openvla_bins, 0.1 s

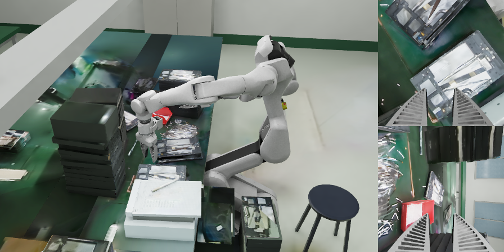R -53 -140 2174, -92 17 35, -33 -81 -48, 43. L -193 154 1808, 2 76 65, 78 40 -49, 49. Camera 1294, 0 -83 -56

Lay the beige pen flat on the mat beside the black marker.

128 128 128 128 128 128 93 133 131 118 127 131 128 106
